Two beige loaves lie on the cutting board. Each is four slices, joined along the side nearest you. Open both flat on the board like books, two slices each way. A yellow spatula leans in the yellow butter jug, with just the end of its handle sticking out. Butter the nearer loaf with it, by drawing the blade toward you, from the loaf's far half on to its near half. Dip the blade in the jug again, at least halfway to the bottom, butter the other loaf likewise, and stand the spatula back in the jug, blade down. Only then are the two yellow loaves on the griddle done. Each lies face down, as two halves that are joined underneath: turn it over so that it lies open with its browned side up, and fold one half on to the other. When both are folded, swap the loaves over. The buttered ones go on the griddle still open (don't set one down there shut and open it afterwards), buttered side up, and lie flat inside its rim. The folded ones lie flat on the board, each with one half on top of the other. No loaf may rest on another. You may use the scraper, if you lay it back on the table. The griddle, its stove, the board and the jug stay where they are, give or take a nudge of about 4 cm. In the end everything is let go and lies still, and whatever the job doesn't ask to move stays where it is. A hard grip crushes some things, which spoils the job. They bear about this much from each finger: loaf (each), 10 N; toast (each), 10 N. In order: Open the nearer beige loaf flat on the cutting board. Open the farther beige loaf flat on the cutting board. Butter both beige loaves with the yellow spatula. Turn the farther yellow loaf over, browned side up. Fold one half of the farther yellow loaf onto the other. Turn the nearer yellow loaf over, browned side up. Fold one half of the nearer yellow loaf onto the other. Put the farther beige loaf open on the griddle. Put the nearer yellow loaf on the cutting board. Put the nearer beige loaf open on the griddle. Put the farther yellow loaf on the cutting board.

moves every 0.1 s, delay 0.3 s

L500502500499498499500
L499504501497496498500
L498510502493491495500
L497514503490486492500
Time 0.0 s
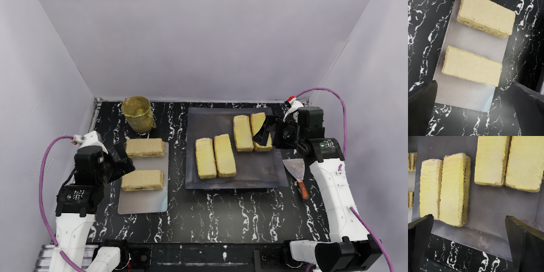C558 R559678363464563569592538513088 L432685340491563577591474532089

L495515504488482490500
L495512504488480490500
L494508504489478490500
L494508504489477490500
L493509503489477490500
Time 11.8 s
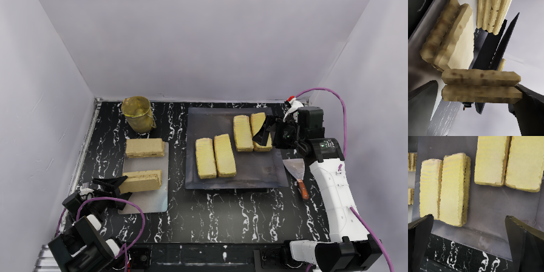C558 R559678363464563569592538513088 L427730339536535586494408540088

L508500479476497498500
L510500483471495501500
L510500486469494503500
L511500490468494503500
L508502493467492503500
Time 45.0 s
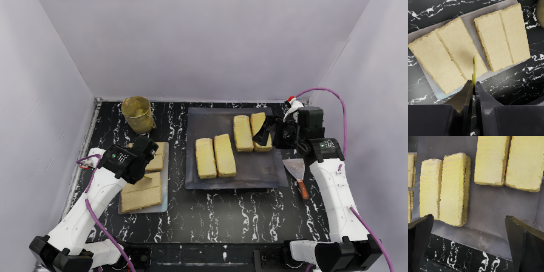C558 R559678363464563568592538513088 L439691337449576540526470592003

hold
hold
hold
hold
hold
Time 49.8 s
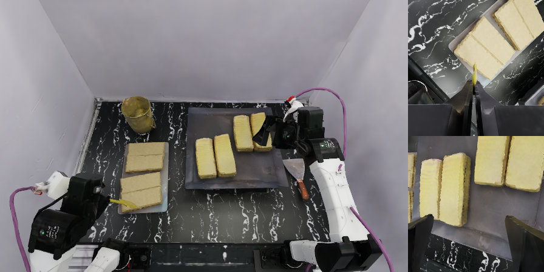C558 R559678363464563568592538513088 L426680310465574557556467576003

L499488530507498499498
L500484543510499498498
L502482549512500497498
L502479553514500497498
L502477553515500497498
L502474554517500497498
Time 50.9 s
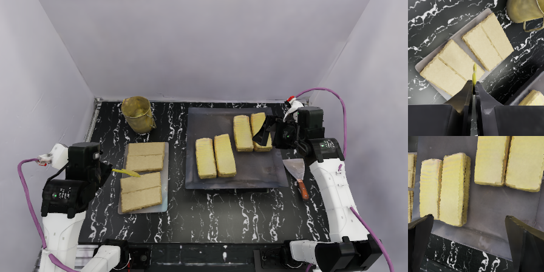C558 R559678363464563568592538513088 L424674333465569563550457575003

L501478541514498497498
L500475542515498496498
L499472549516497496498
L500476541514497496498
L496480541514498496498
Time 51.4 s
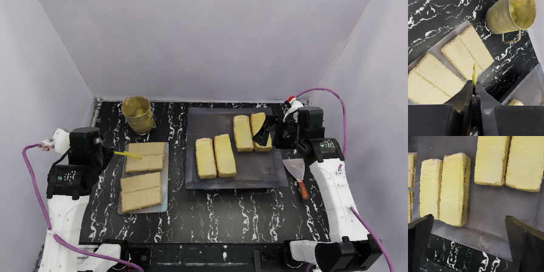C558 R559678363464563568592538513088 L424670346465563569549449571003

L491482541514499495498
L489481539514499495498
L486485543514501495498
L485487543513503495498
L486487537512503496498
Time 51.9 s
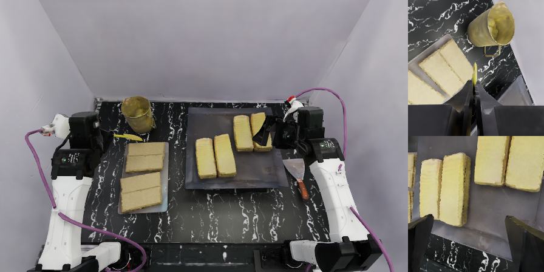C558 R559678363464563568592538513088 L421667362464558573544441568003

L485488540512504497498
L485487542512505497498
L487485537512505498498
L484486539512505498498
L484487540512505498498
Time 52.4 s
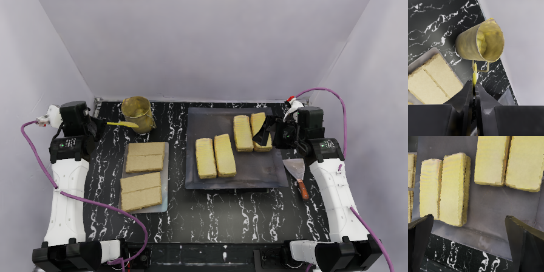C558 R559678363464563568592538513088 L413669374467556576540435565003

L487484535512504499498
L487484534511504499498
L489485531511504499498
L491482527511504500498
L492484523510503500498
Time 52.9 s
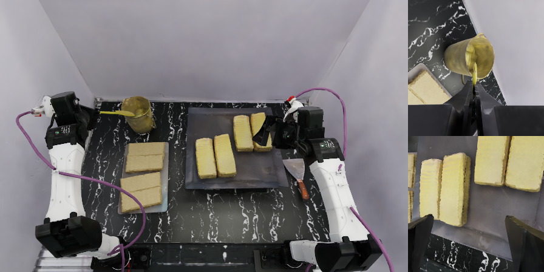C558 R559678363464563568592538513088 L406671385470554579538431561003

L500489519508503501498
L506492518506503502498
L513502523504502504498
L518512527502502505498
L517511526502502505498
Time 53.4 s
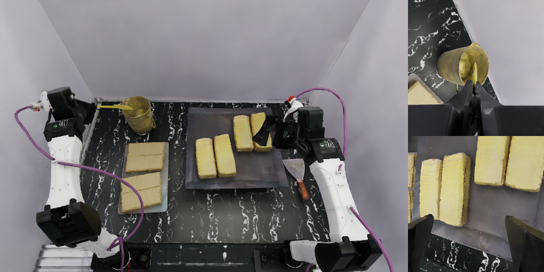C558 R559678363464563568592538513088 L402672393473551581538428558003

L516517525500501506498
L512522524499499507498
L510520521499498507498
L513527522498499508498
L513530521497499508498
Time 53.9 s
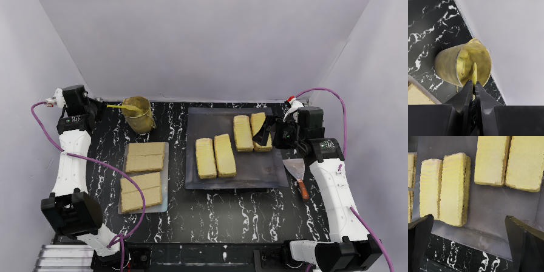C558 R559678363464563568592538513088 L408679400473554580542432560003

L509525517498499507498
L508531515497499507498
L507534513497499507498
L505530510498498506498
L505527508499499505498
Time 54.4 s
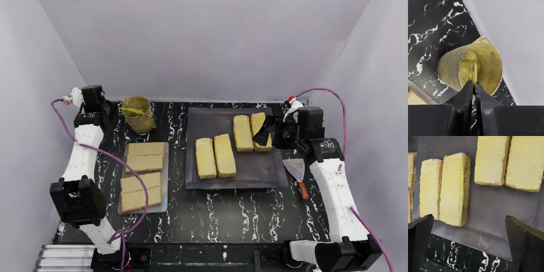C558 R559678363464563568592538513088 L413689406470557577547438563003

L503516506501499504498
L502506504502499503498
L501495504503499502498
L502490503503499502498
L501475500504499500498
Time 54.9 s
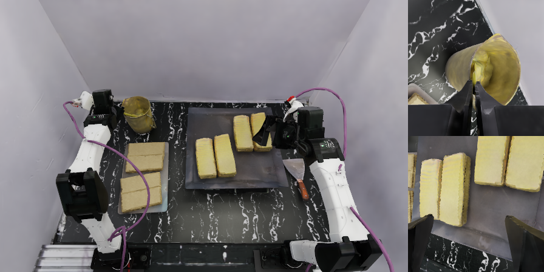C558 R559678363464563568592538513088 L414699408467559574549444566003

L499460498505500499498
L494444491509500497498
L490435485512500494498
L486434474513500492498
L483427469515500491498
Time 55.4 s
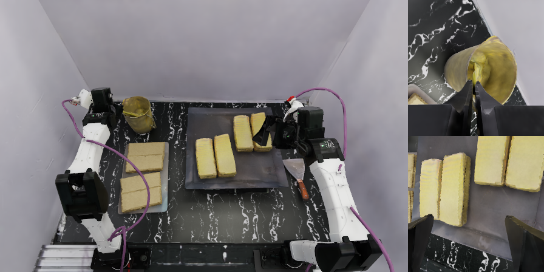C558 R559678363464563568592538513088 L414695408467558575549443566003

L487425463515500492498
L492429459514501493498
L507447456509501496498
L520463455505501497498
L529476454502500499498
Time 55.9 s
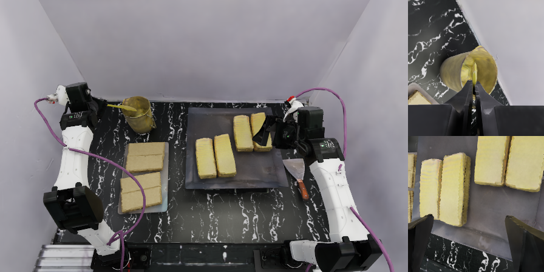C558 R559678363464563568592538513088 L405677400469553579544434561003

L524490466
L524498467498499499498
L522500466498497500498
L525502459497496500498
L521497464498496500498
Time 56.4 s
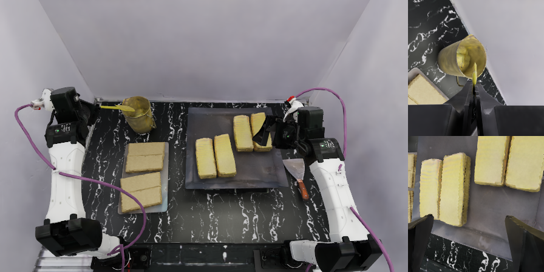C558 R559678363464563568592538513088 L410663384471549582544431557003

L519494463499495501498
L518498463499494502498
L520505463497495502498
L520518468495495502498
L515528476495494503498
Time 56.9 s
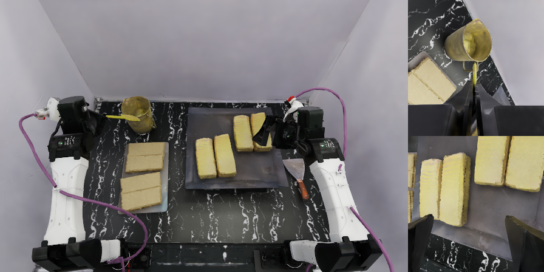C558 R559678363464563568592538513088 L417663374469551580545434560003

L511542489493492504498
L509548500493492504498
L505539506496492504498
L506535513497489504498
L508532517498488504498
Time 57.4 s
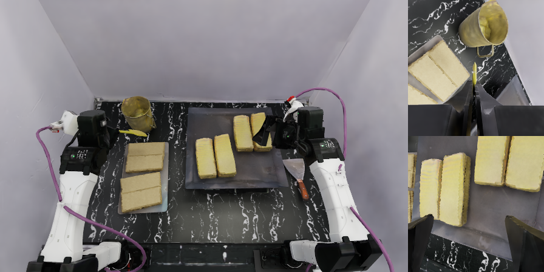C558 R559678363464563568592538513088 L426671364466557575548442566003

L511530518499488504498
L505522512500490503498
L503516509501489503498
L502512507502489503498
L505512508501489503498
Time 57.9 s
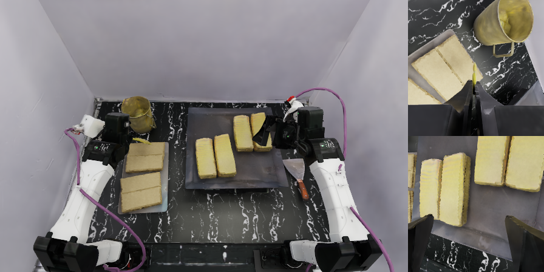C558 R559678363464563568592538513088 L431685368458562567546451574003

L506511508501491502498
L503507506501491502498
L501501504502492502498
L501498503503492502498
L502499503502493502498
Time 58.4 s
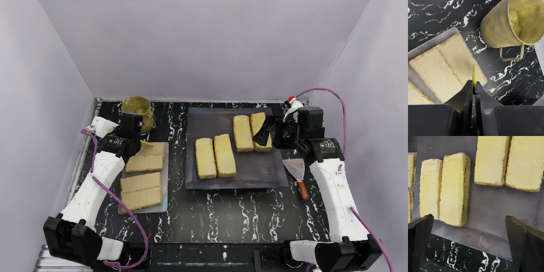C558 R559678363464563568592538513088 L434693371452563561542456579003

L502501502501493502498
L501501502501494502498
L500499500502495502498
L499497499502496502498
L498495499503496502498
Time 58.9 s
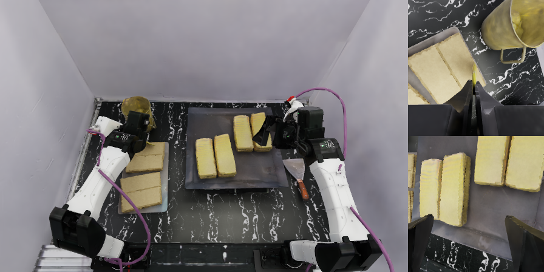C558 R559678363464563568592538513088 L435695373449563558538457582003

L498495499502496503498
L498495499502497503498
L499495499502497502498
L499497499502497502498
L499497499502498501498
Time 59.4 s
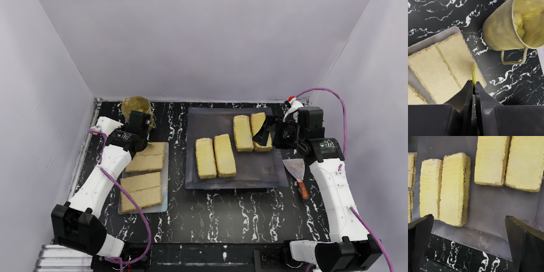C558 R559678363464563568592538513088 L435695373447563557537457582003

L499498499
hold
hold
hold
hold
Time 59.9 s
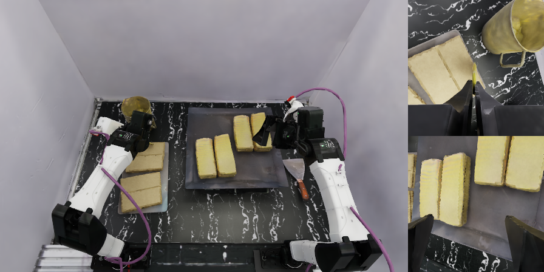C558 R559678363464563568592538513088 L435694373445561557536456582003

L500502499
L500505498
L499511497501500501498
L498518495
L497521492501499502498
L497519490
L497522489
L496525488497500501498
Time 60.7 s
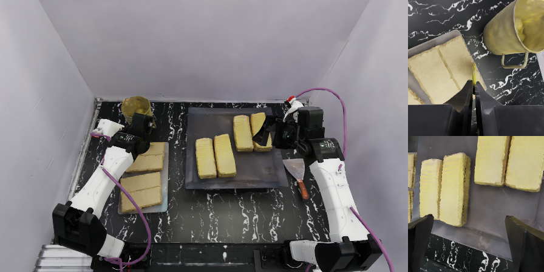C558 R559678363464563568592538513088 L434696373444560557536455582003

L494524484496500501498
L493524479494501502498
L492523474493501502498
L491521469492501502498
L489519464491502503498
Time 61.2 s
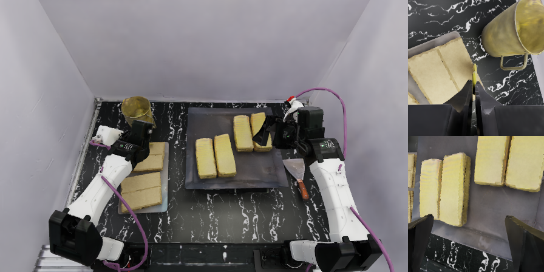C558 R559678363464563568592538513088 L434698371444556561534449579003

L488518461490502503498
L488518459489502503498
L488518459489502504498
L489520459488502504498
L488520458489502504498
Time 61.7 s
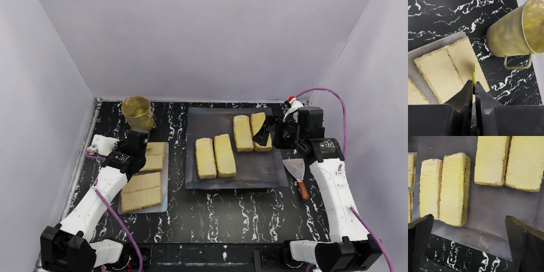C558 R559678363464563568592538513088 L432698364444555562533446578003

L488520458489502504498
L488520458489502503498
L488519459489502504498
L488518461489502503497
L491507469489502503497
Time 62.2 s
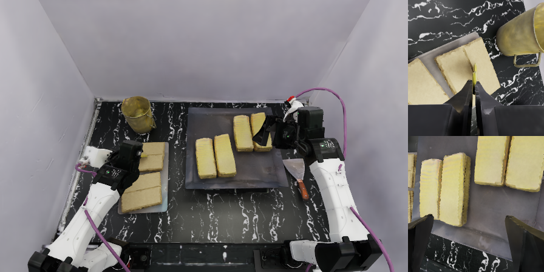C558 R559678363464563568592538513088 L428698353444555562533446577003

L493495477489502503497
L497482487490502503497
L498470492491502502497
L499464496493502502497
L499464496493502502497
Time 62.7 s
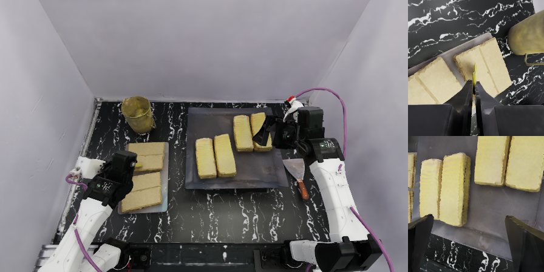C558 R559678363464563568592538513088 L425696343444556560534449579003

L499480495493502502497
L499494494492502502497
L498507493492502502497
L499508495493502502497
L500506498495502501497
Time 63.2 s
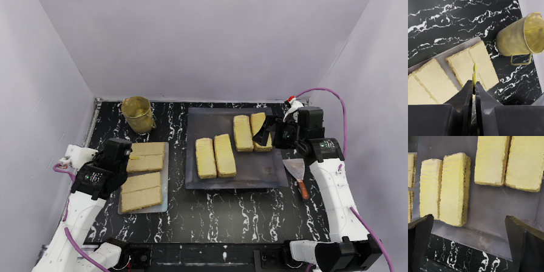C558 R559678363464563568592538513088 L425680343444557560534450579003

L500505499496502501497
L501504499496502501498
L501503500497502500498
L501502500
hold
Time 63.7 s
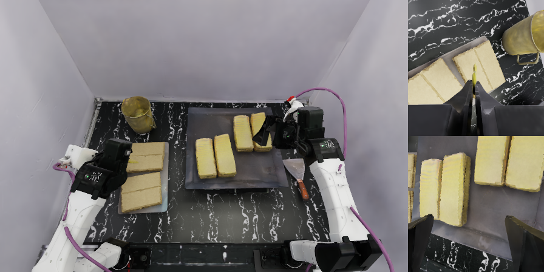C558 R559678363464563568592538513088 L425682342443558558536454581003

hold
hold
hold
hold
hold
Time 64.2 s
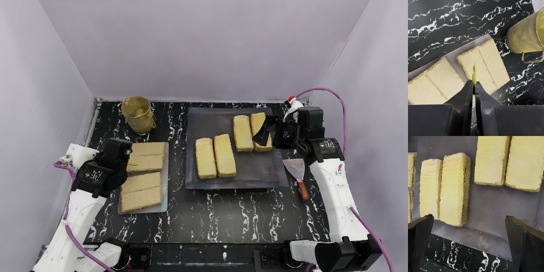C558 R559678363464563568592538513088 L425683342444560557537456582003

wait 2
L499493506503501499498
L498488511504503498498
L497477522507506496498
L499469531509509495498
L501467535510511495498
